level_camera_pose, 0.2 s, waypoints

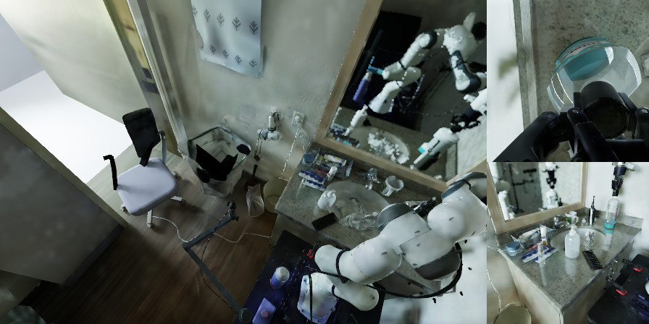R 943 979 367, -2 100 -1, -87 -1 50, 40. Camera 1229, 0 80 59, 100 0 0
R736745342498600499413499550040

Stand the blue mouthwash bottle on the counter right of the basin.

R737747342500600500413500550070
